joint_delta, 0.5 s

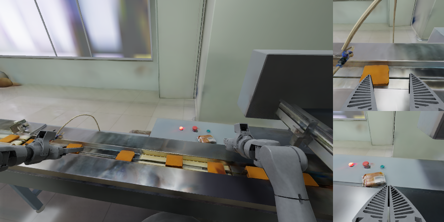R joints -76 -3 9 -132 2 -73 4, 451 -307 116, 81 -6 -59, -7 -100 0, 0. L joints 82 58 -16 -84 -43 36 -24, 435 565 70, 75 -8 -65, -10 -99 0, 96. Base. Camera -120 25 640, 86 1 -50, 0 -100 0

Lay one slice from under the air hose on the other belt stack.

R499500500500500501500499 L461516524567514471461501
